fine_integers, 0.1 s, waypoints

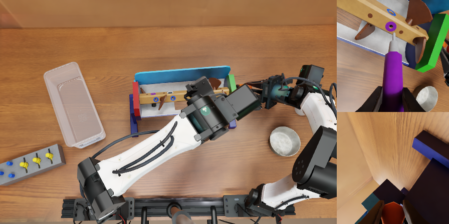R 391 -257 144, 51 67 -54, -70 -5 -71, 21. L 260 -103 265, 44 -22 -87, 39 -83 40, 18. Camera 29 40 917, 33 -1 -94, -2 -100 1
39086,-25659,14398,-17672,12201,-499,2149,26045,-10268,26535,26698,6861,5485,1846

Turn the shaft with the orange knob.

39286,-25509,14696,-17671,12202,-498,1032,26125,-10235,25521,26936,6723,5115,460
